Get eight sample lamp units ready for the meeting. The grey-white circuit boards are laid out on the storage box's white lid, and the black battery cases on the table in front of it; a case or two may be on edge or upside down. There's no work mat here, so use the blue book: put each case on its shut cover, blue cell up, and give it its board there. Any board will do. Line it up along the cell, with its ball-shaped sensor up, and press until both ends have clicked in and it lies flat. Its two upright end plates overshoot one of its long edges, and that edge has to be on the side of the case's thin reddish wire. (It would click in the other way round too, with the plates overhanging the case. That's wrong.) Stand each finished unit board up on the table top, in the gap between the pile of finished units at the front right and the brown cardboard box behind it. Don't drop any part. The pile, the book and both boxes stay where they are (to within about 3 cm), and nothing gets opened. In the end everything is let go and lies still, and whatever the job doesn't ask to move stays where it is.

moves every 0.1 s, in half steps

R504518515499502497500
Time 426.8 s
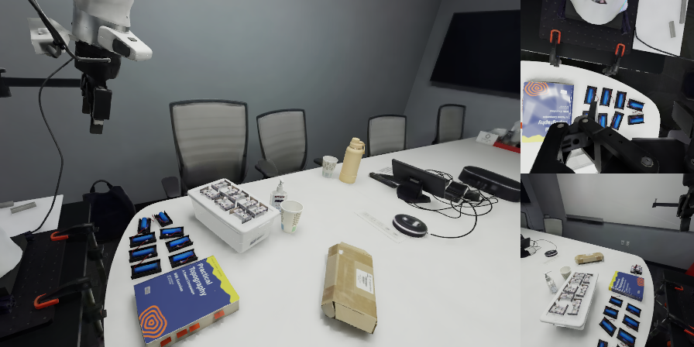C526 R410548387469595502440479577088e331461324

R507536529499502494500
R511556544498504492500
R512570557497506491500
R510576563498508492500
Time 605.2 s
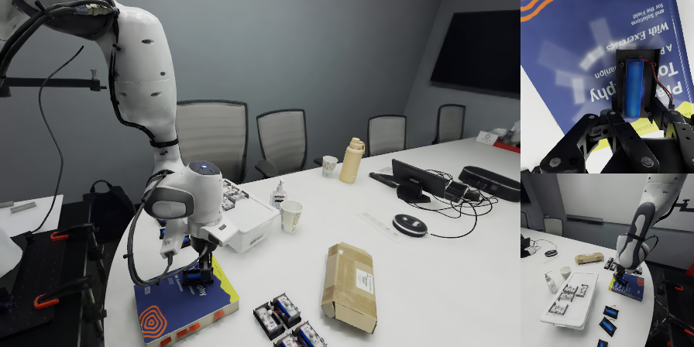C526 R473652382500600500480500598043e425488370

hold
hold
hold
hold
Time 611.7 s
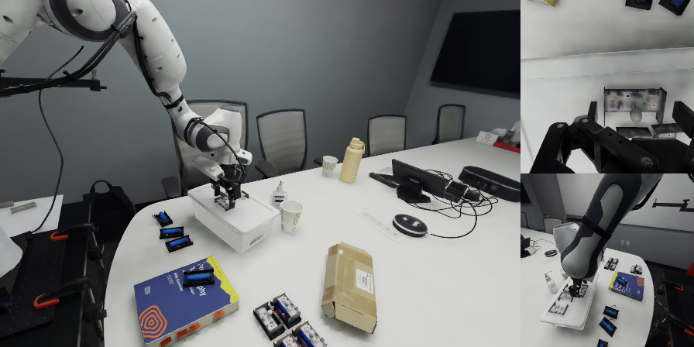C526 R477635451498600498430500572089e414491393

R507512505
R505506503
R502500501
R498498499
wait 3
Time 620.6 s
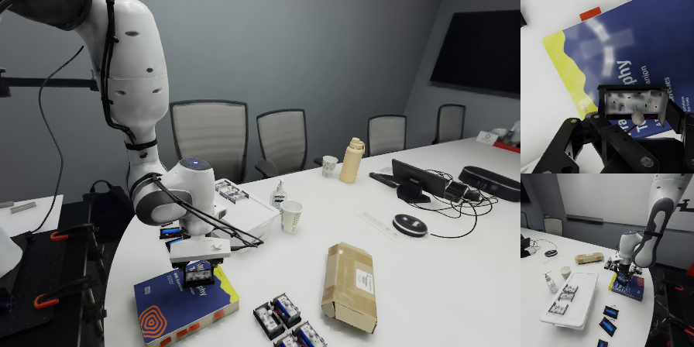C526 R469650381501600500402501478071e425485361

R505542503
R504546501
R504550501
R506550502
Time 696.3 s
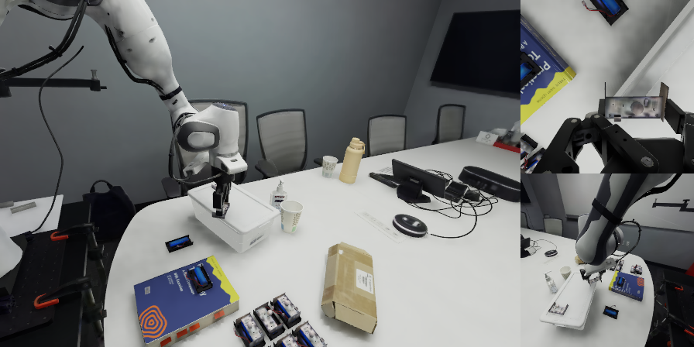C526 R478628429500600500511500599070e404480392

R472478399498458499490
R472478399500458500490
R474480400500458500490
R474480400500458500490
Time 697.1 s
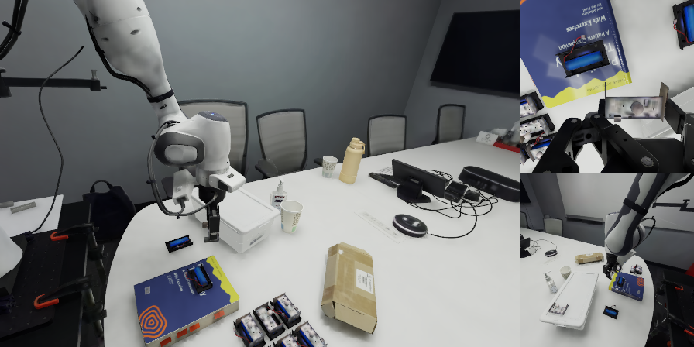C526 R474627400499600499471500596070e406473378

R477498407499460497490
R479508410501460498490
R480526423500466500490
R484536438500472500490
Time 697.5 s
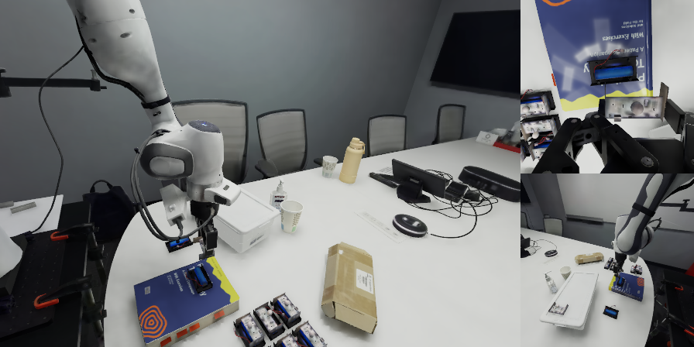C526 R471630387499600500455500589070e409472372

R491536457498480499490
R495542475498486499490
R499542487498490499490
R500540493498492499490
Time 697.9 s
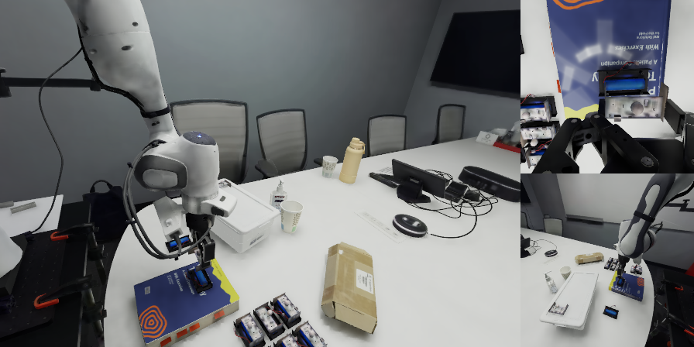C526 R470635382499600500449500586070e413474370

R503536495
R508530496
R509528497
R511520498
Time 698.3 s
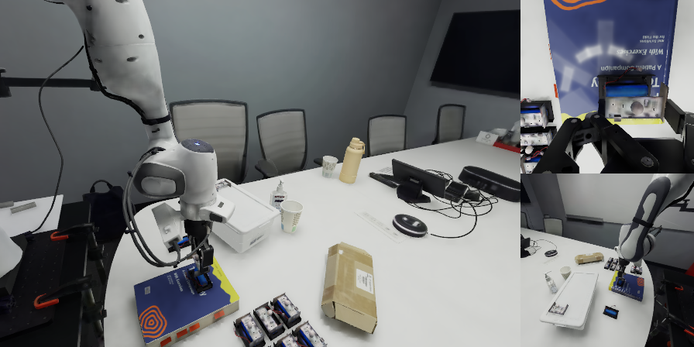C526 R469639382499600500448500585070e415477370

R513520499
R512522501
R512520501
R510516500
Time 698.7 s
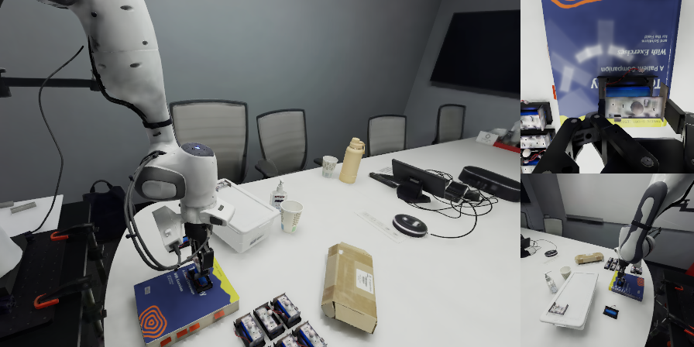C526 R469641382499600499448500585070e417478371

R510512500
R510508500
R512506501
R510504500
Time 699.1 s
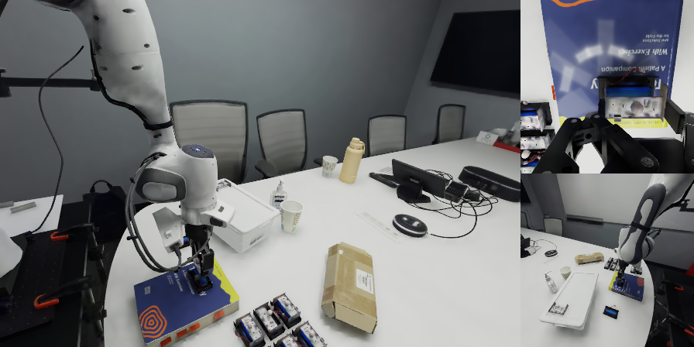C526 R470642382499600499448500585070e417479371

R510504500
R506504499
hold
hold
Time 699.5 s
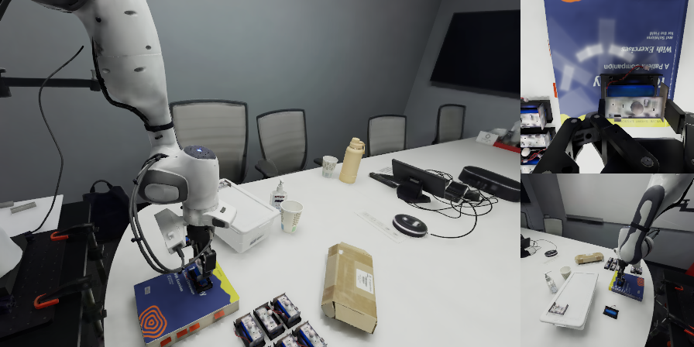C526 R471643381500600499447500585070e418480370

hold
hold
hold
R502508501
R505520503500500500490
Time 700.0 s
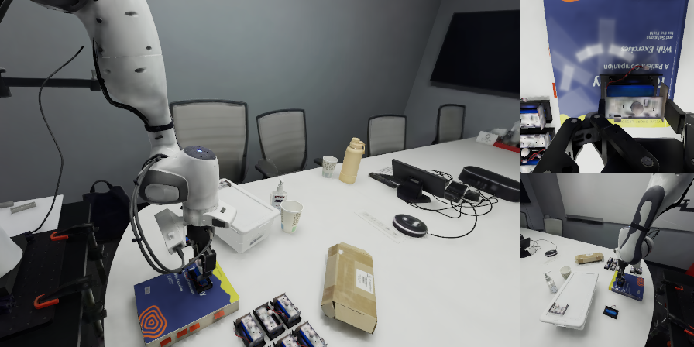C526 R471643382500600499447500585070e419480371

R504526505
R505530503
R503530502
R504528501
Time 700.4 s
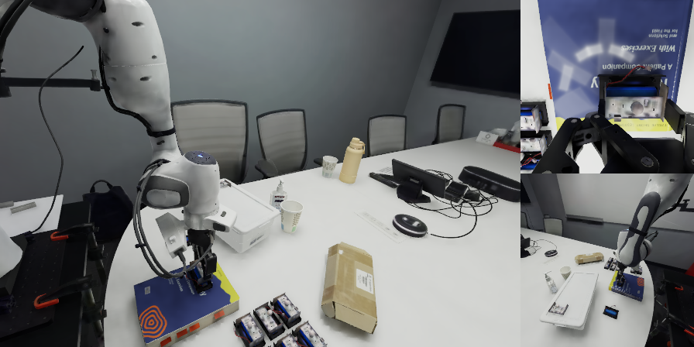C526 R471647382500600499446500584070e421483371

R503524499
R503524499
R504522501
R506524502
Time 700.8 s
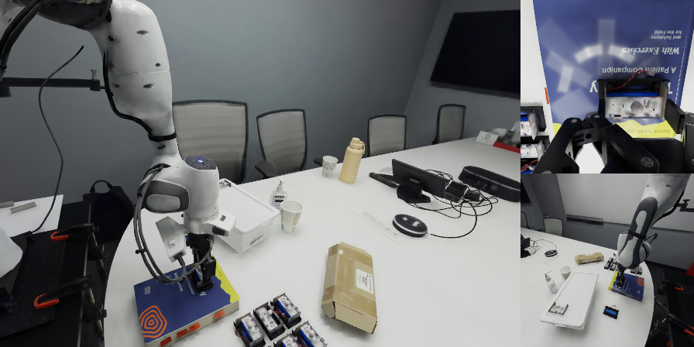C526 R470650382499600499447500585070e422485371

R506528502
R506532502
R506542502
R506550502
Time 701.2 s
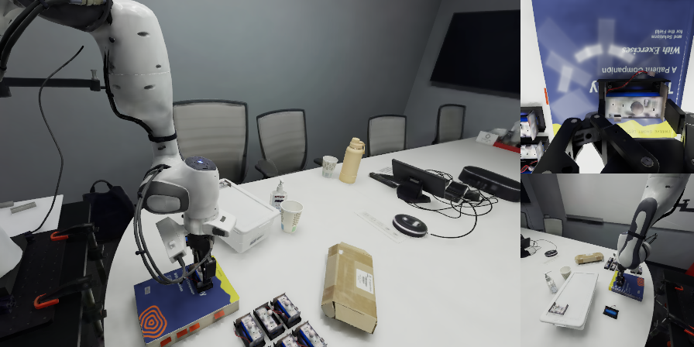C526 R470650382499600499447500585070e423485371

R506550502
R506550502
R504526501
R503500499
R500480500
R498458499
R498458499
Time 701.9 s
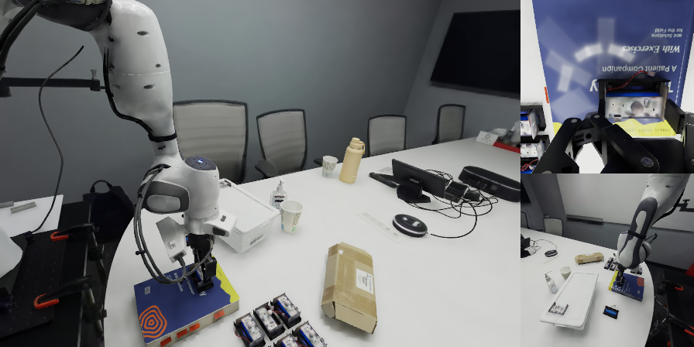C526 R471649382500600500447500585070e422485371

R496462499
R489468495
R483476493
R483478493
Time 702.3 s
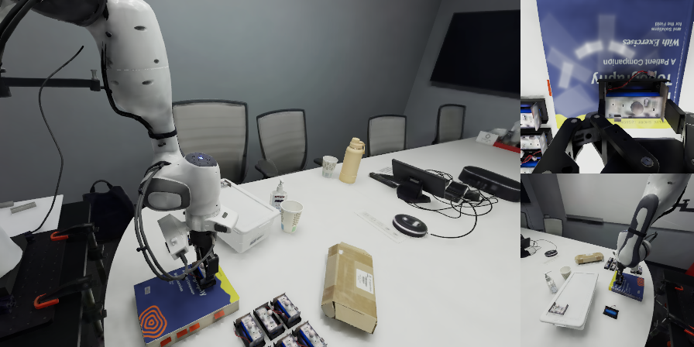C526 R472647383501600500447500585070e421484371

R483478493
R486480493
R491482496
R494490498
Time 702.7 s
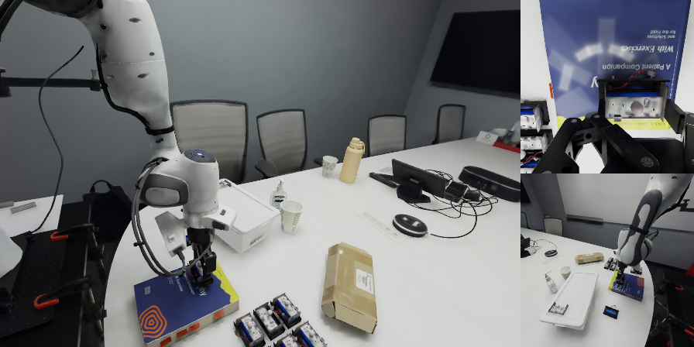C526 R470645382500600499446500584070e420481371

R498496499
hold
R501506498
R503506499
R503506499
R504506501
R504506501
R504506501
R504506501
R504506501
R506482499
R507456497
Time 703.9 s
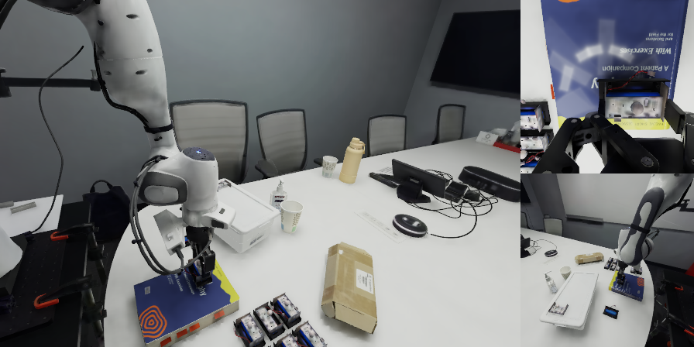C526 R470644382500600499447500585070e418480370

R513432485
R517410475
R525408459
R527416446
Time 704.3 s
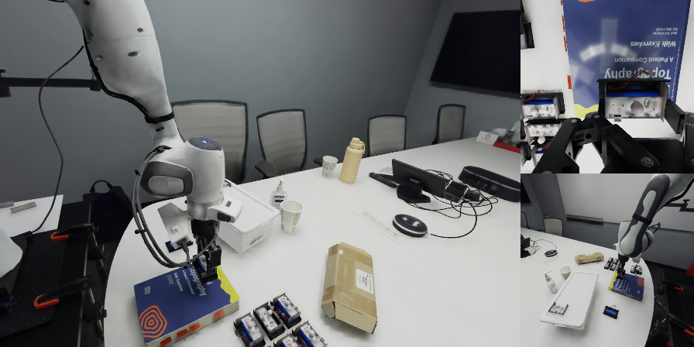C526 R475635378500600499448501585070e415475368

R529436433
R533454423
R538472419502494501490
R544482418502492501490
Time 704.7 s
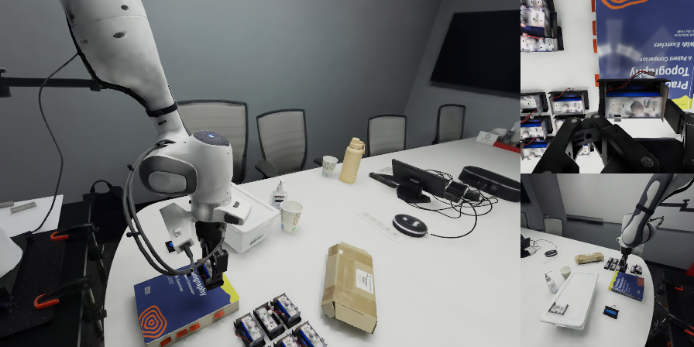C526 R480629367500600498449501586070e413472362

R549488422502492501490
R553492422502492501490
R555496424502492501490
R558502423502492501490
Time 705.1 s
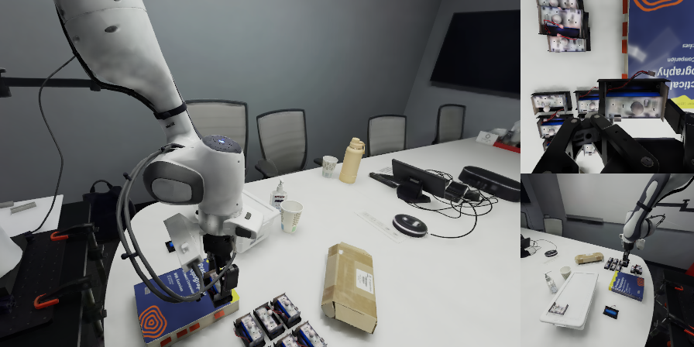C526 R487627355500600499449501586070e415473357

R558506423502492501490
R560508423502492501490
R560510423502492501490
R560508423502492501490
